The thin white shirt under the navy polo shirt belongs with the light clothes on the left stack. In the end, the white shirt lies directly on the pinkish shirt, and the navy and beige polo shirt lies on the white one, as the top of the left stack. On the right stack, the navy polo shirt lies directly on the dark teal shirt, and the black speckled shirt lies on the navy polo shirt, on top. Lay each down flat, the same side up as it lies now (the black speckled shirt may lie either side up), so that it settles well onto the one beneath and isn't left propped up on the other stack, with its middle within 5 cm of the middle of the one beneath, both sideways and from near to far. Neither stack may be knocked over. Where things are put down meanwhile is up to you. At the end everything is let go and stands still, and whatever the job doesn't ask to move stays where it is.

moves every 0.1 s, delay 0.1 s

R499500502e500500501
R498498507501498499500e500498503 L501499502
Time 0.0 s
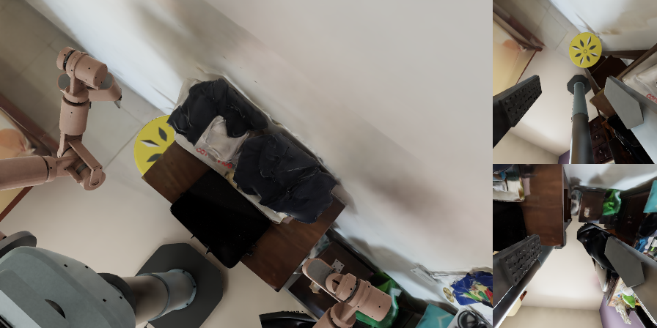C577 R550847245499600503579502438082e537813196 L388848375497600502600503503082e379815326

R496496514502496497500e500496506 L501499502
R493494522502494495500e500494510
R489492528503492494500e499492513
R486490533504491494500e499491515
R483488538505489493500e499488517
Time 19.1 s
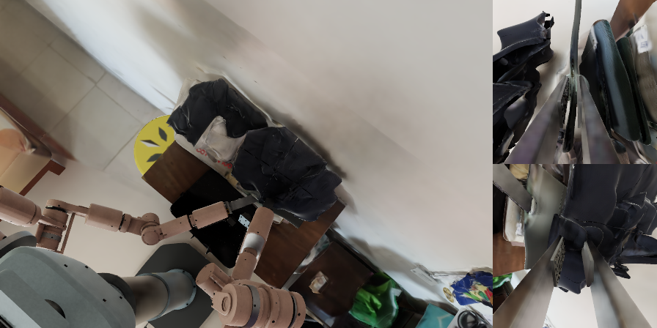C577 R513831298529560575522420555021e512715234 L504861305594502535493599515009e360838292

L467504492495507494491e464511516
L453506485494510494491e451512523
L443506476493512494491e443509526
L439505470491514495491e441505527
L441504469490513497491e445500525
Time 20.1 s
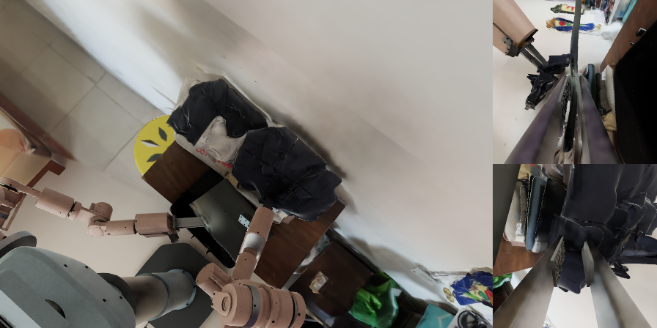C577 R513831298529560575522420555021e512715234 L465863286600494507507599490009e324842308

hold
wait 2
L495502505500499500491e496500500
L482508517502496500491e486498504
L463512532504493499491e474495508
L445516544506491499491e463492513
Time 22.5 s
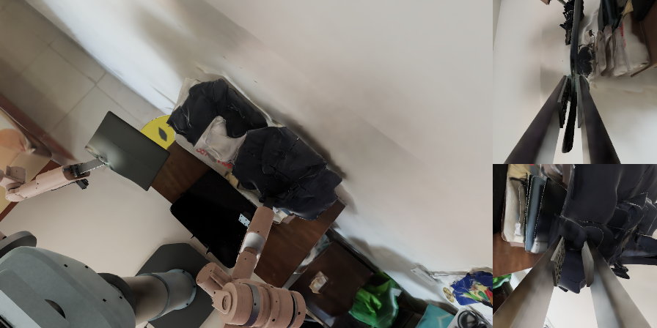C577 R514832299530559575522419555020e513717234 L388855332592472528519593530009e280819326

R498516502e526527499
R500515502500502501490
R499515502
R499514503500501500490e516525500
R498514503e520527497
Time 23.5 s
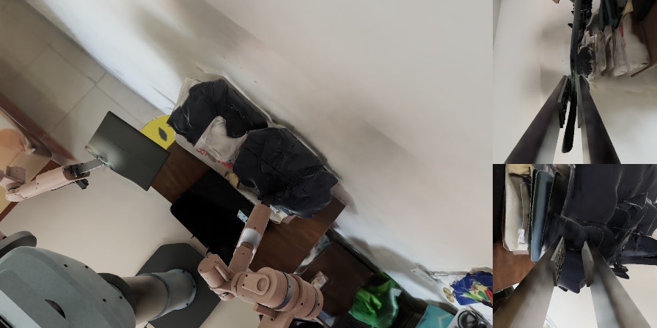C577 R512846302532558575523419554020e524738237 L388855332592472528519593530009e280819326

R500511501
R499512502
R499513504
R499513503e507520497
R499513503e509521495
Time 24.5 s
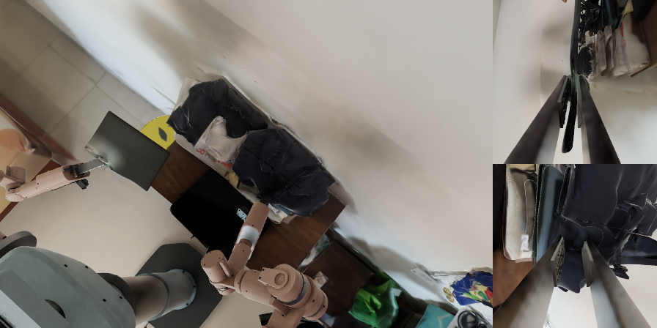C577 R512856305533558575523418553020e529754235 L388855332592472528519593530009e280819326

R500500500500501500539
R500500500500500500539
R499501501500500500521
R500501500
hold
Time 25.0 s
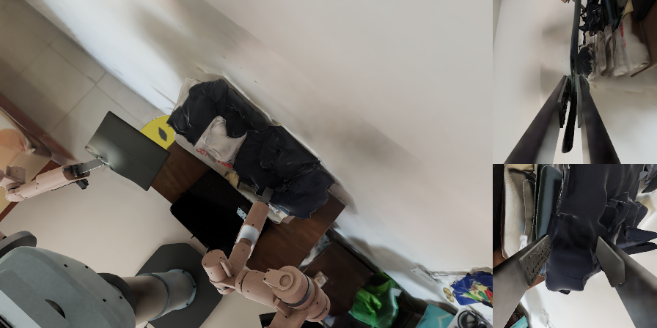C577 R512856305533557575524418552058e530755234 L388855332592472528519593530009e280819326

hold
R497496497501499500506
R494492493502499499506
R492491492502499499500
R492492492502498499500
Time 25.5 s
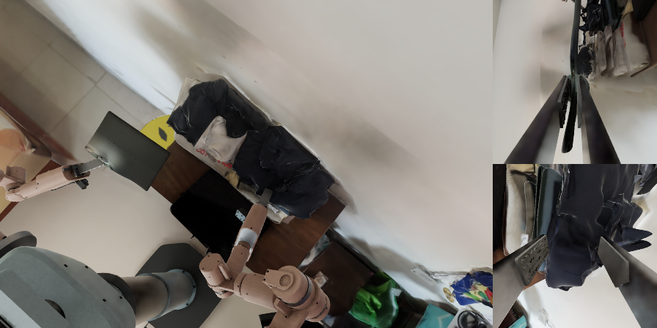C577 R511854303534556576523417551063e530756234 L388855332592472528519593530009e280819326

R492492492502498499500e504506497
R492491493503499499500e504506497
R492492492503499500500
R495495495
R494495497502498499513
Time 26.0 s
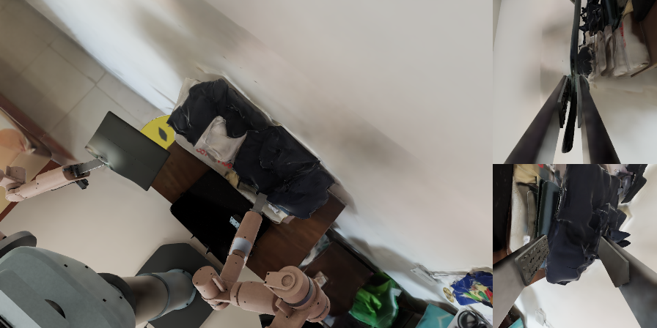C577 R507850300532552579520414548063e530757234 L388855332592472528519593530009e280819326

R491492497504497498513
R489492496505497498500
R488492496505497498500
R488492496505496498500
R489492496505497498500e500514499
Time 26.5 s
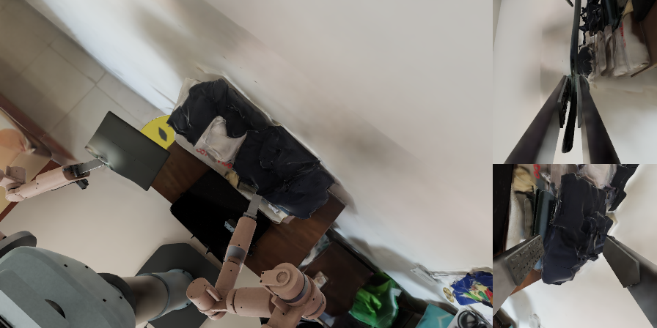C577 R503845298530544585515410541076e529760235 L388855332592472528519593530009e280819326

R494496498503498499500e502511498
R497500499
hold
hold
hold
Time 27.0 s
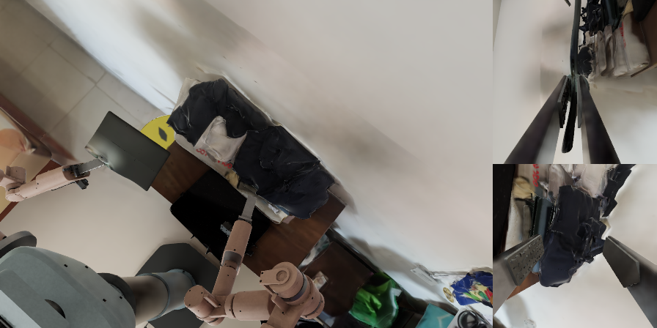C577 R500844297528541587513409538076e528764235 L388855332592472528519593530009e280819326

R494502504e498505501
R479505514503497503500e497516500
R461507526506494506500e495530498
R448507535508492506500e492544495
R443506539511492506500e488554492
R446504539512494505500e483559488
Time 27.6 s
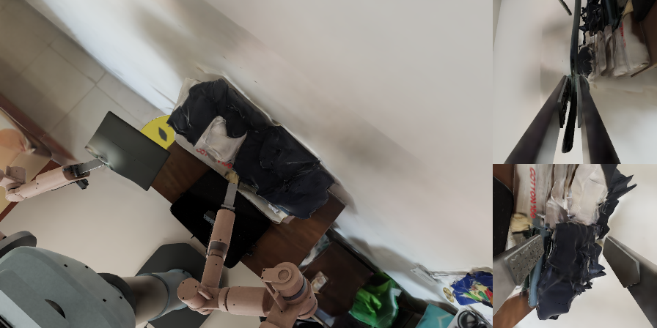C577 R486845307518535592515407532076e527774234 L388855332592472528519593530009e280819326

R453504536511495502500e479561484
R463505530511497498500e476559480
R474509523509499495500e474555477
R482514516506500493500e474547477
R489517509504500493500e477538479
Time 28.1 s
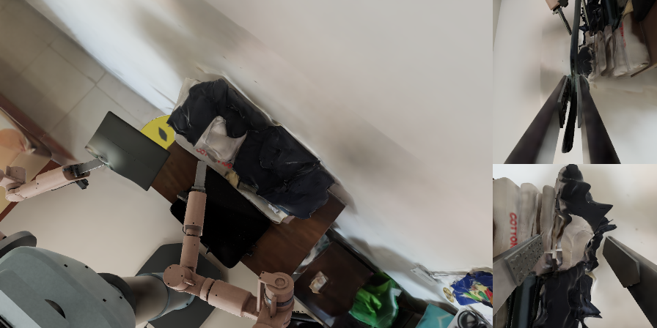C577 R463847327510513599509401512076e515806224 L388855332592472528519593530009e280819326

R492516504502501494500e481528482
R496511501501501496500e487516489
R499505500e495506496
hold
hold
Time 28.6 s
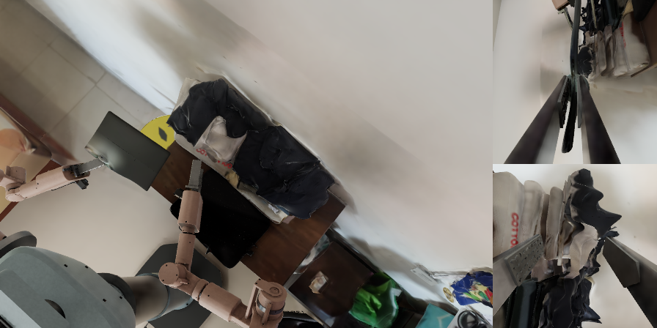C577 R461852329512509599501400508076e508816218 L388855332592472528519593530009e280819326

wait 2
R501500506
R501501512
R501501513
R502500514
R502500514
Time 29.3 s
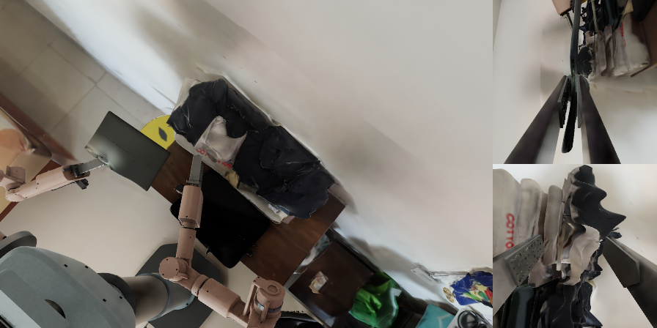C577 R461853333512509599501400509076e507816219 L388855332592472528519593530009e280819326

R502500514e496503498
R501499509e497506495
R502500508
R503501511
R503501514
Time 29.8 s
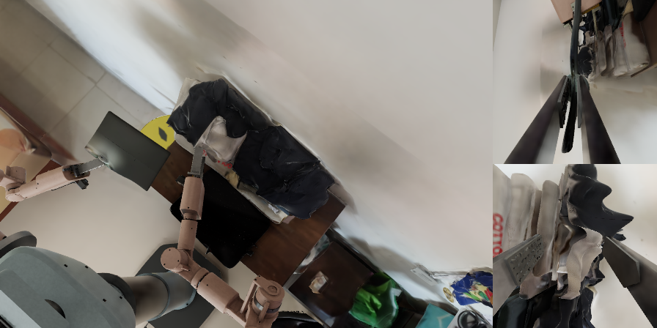C577 R462853339512509599502400509076e504816220 L388855332592472528519593530009e280819326

R501500510
R500499505e498504496
R500499502e499506494
R500501501
hold
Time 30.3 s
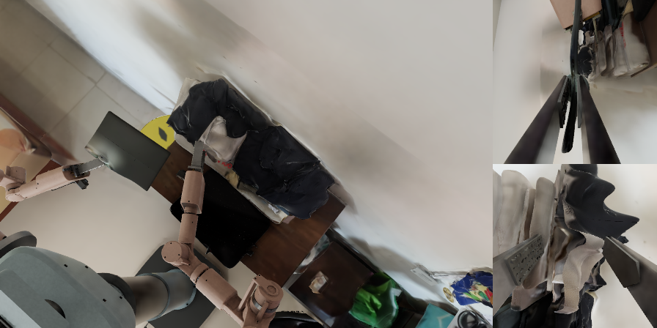C577 R462852343512508599502400508076e502817220 L388855332592472528519593530009e280819326

R500500500500500500460
R500500500500500500460
R500500500500500500460
R500500500500500500460
R500500500500500500460
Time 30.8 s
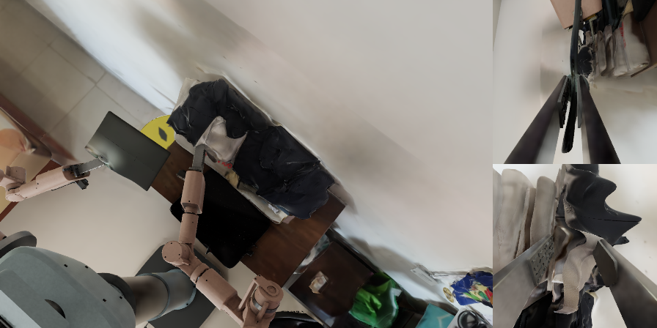C577 R462853343512508599501400508049e502817220 L388855332592472528519593530009e280819326

R500500500500500500460
R499494499
R499488498
R499486498
R499485499e505502495
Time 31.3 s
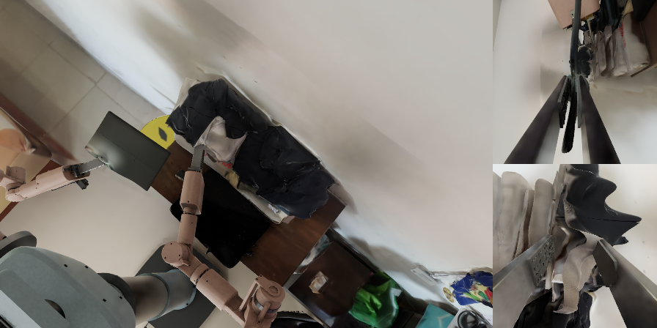C577 R462850342512509599502400509049e503816220 L388855332592472528519593530009e280819326

R499485499e505503494
R499486498
R499491498
R500490499
R500487499
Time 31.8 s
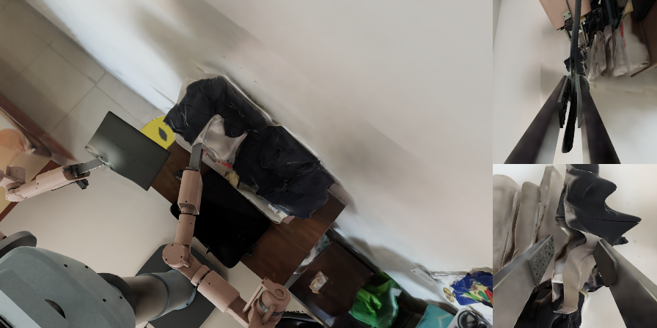C577 R461844341512509599502400509049e506816219 L388855332592472528519593530009e280819326

R500485499
R500485499
R500485499e504500498
R499485499e503501498
R500491499
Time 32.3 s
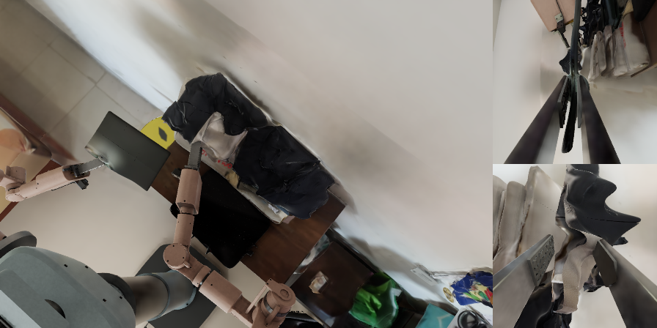C577 R461836341512509599501400509049e508815220 L388855332592472528519593530009e280819326

R500491500
R500487500
R499485499
R499485499
R500485499
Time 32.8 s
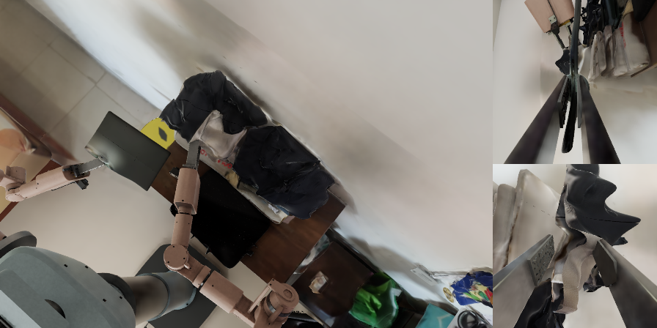C577 R460831340512509599502400509049e509813220 L388855332592472528519593530009e280819326

R500485500
R500490500
R500496500e500503497
Re499504496
hold
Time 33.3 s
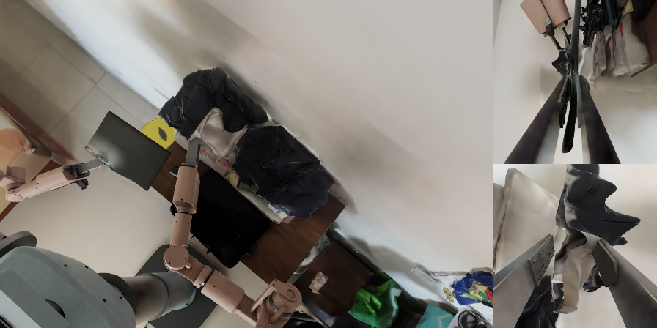C577 R461826340512509599502400509048e511812221 L388855332592472528519593530009e281820326

hold
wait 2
L512502506501498499491e507507498
L543504521501493499491e525520494
L579501537500488499491e546532492
L604490544499487497491e566536492
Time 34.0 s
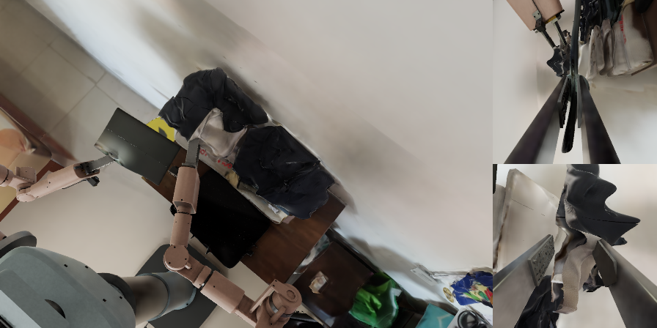C577 R461826340512509599502400509048e510812221 L400857338590473534516593532009e288824325

L612478540497489496491e576532494
L600470530495493495491e571522496
L566474516496497496491e548511498
L528487505e520504499
L506497501
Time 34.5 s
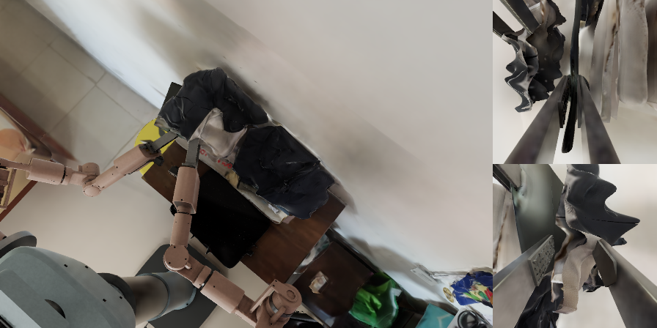C577 R461826340512509599502400509048e510812221 L444847353583470547517594530009e317836323

hold
hold
hold
hold
L501506501
L502512501
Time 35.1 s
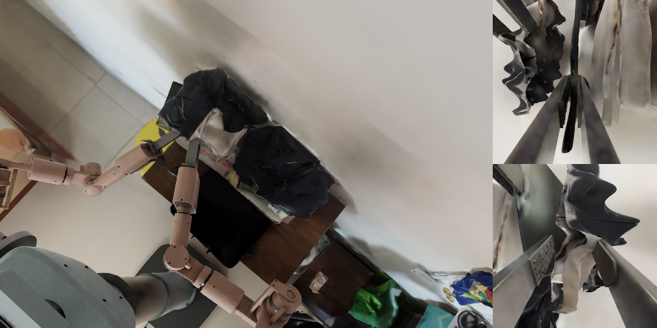C577 R461826340512509599502400509048e510812221 L445848353583470548517594530009e318836322

L502514501
L501508501e502505488
L502507501e502506486
L502511501
L503514500
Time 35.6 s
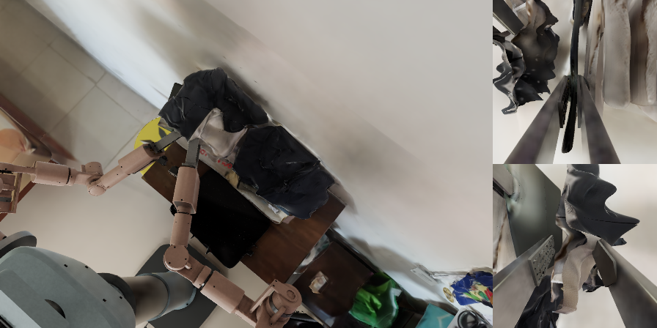C577 R461826340512509599502400509048e510812221 L446853354583470548517594530009e320838319

L502508500
hold
L500500500500500500514
L500500500500500500508
hold
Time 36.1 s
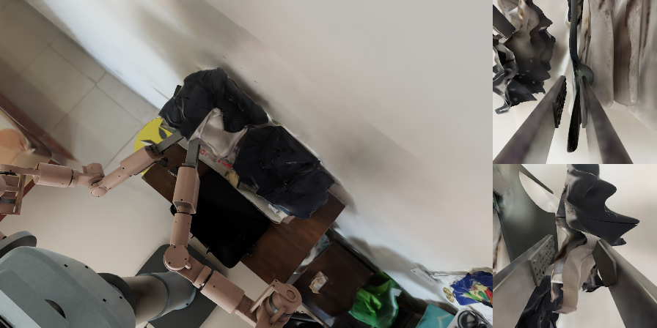C577 R461826340512509599502400509048e510812221 L446857354583470548517594529017e323839318

hold
hold
hold
hold
L498501499500500500507
L496502498500500500507
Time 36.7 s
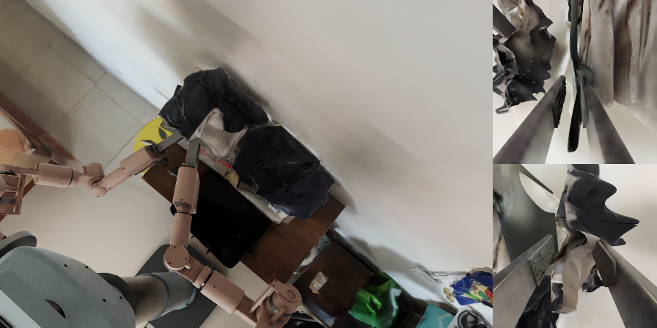C577 R461826340512509599502400509048e510812221 L446857354583470548517594530019e323839318

L495504497500500500513e496502492
L495505497500500500511e496503492
L494506497500500500517
L493507496500500500514
L490506495500500500512
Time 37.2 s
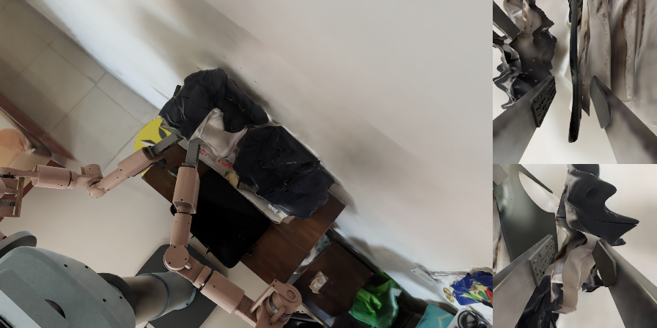C577 R461826340512509599502400509048e510812221 L444858353583469547517594530045e321839316

L488504494500500500508
L488504493
L488504493
L488504493
L488503493
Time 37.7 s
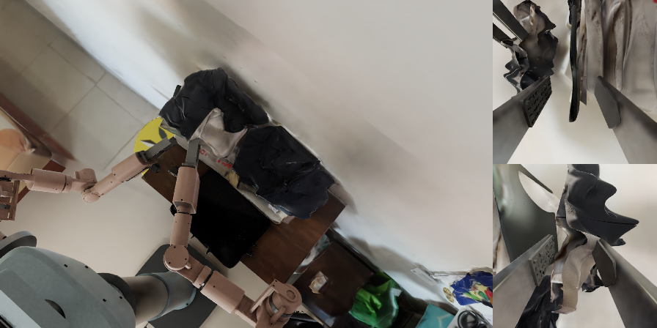C577 R461826340512509599502400509048e510812221 L438860350582469548517594530055e318840314

L489503494
L494502496
L494497496500500501508
L491493495500500500508
L489492495
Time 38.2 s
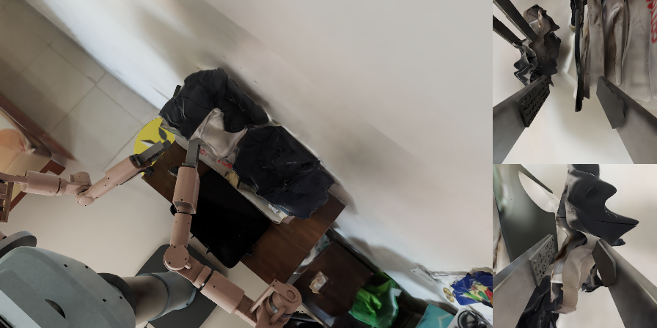C577 R461826340512509599502400509047e510812221 L433859347582469548518594531061e313839312

L490492495
L490493495
L490493494
L491493495
L495497497
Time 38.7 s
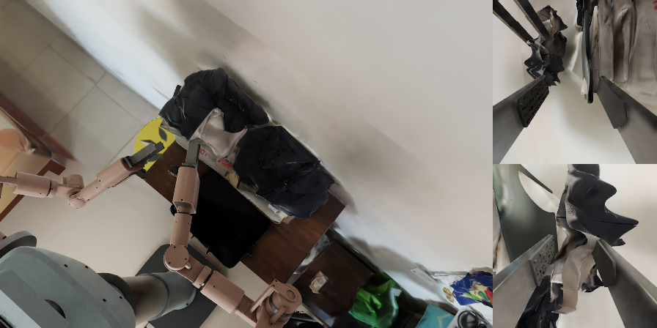C577 R461826340512509599502400509047e510812221 L429855344582469548518593531062e307838312

hold
hold
hold
R498505502500499500490
R495510503500498500490
R495513503500497499490
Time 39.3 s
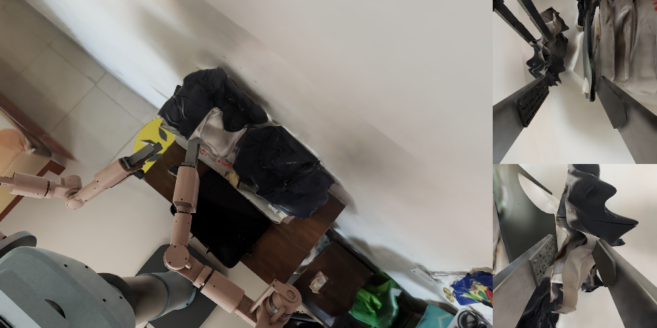C577 R460826341511508599502400508047e510812221 L428854344582469548518594531062e305838312

R495514503
R495513503501498500490
R495513503501498500490
R496511502501498500490
R496511502
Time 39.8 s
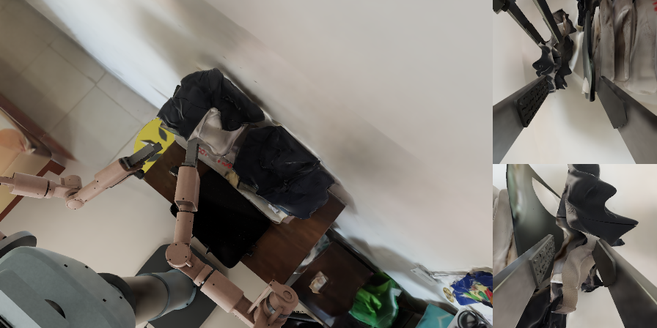C577 R458834342507507599501400507047e509815219 L428854344582469548518594530062e305838312

R495513503500498499490
R494513503500497499490
R495513503e493509494
R495513503501498500490e491510493
R495514503501497501490
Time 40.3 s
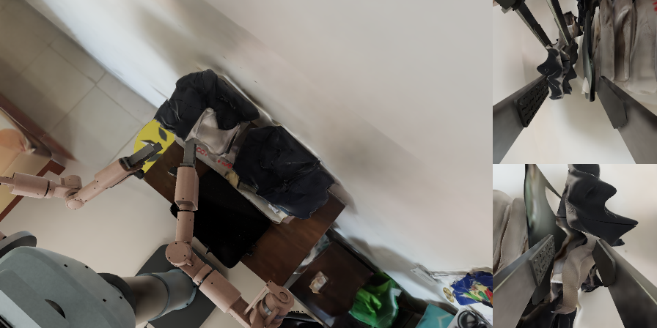C577 R456839344504506600500400507047e506817218 L428854344582469548518594530062e305838312

R496511503
R498511502
R497512502
R497514503500499500490
R497513503
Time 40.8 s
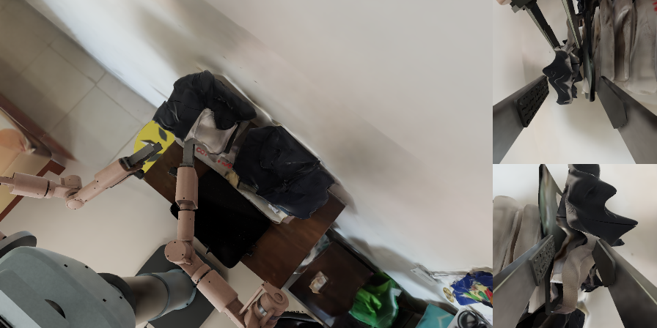C577 R454846346501505600501400505047e502820217 L428854344582469548518594530062e305838312

R498513502
R499513502e490507495
R499510501e492507494
R499506500
R500503500
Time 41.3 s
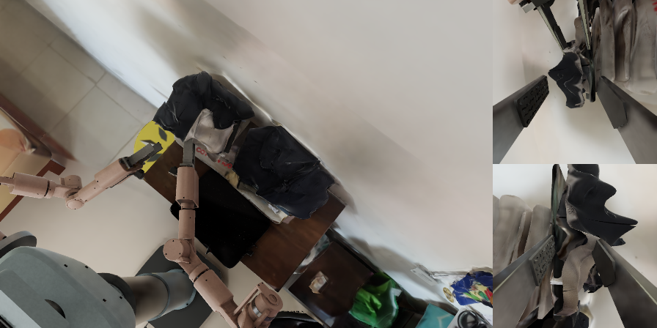C577 R454851347500504600498400504047e498822216 L428854344582469548518594530062e305838312

R500502500500500502530
R499502500500499502530
R500502499499500500518
hold
hold
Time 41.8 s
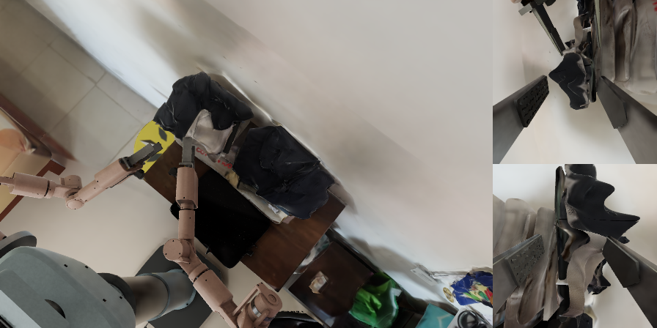C577 R453852347500505600500400505076e498822215 L428854344582469548518594530062e305838312

hold
R500502495500500500506
R500503489500500500506
R500505486
R500505488
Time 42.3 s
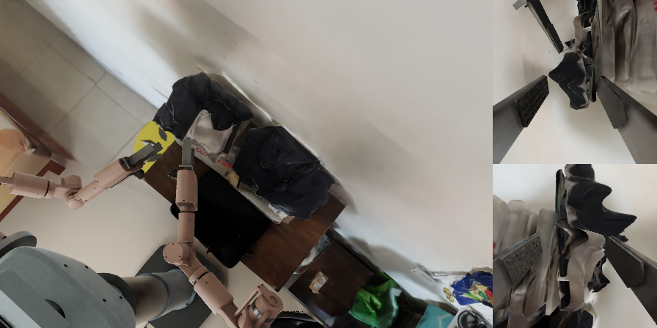C577 R453853344500505600501400505082e499823214 L428854344582469548518594530062e305838312

R500502489
R501499489e504507488
R501500489e504507488
R501501490
R500500491
